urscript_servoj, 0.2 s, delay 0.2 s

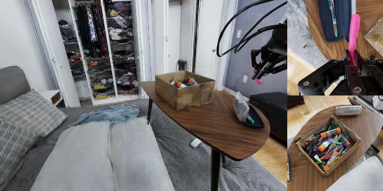R joints -14 -38 -4 -154 14 132 22, 406 -90 150, 32 11 -94, 67 67 30, 10. Camera 47 463 315, 88 -26 -40, -31 -95 -4
servoj([-0.2473, -0.6642, -0.0700, -2.6921, 0.2493, 2.3076, 0.3795])
rq_move(226)

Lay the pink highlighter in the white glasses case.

servoj([-0.2216, -0.7621, -0.1750, -2.8496, 0.2869, 2.3762, 0.2062])
rq_move(254)
